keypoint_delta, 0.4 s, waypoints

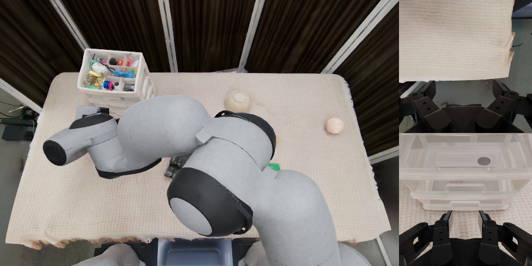R -336 751 358, 7 77 64, 99 0 -11, 38. L -601 558 129, -2 100 -2, 1 -2 -100, 85. Camera 845, -1 93 37, 100 1 0

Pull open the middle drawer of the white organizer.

R503500529 L500500500500500500500500500
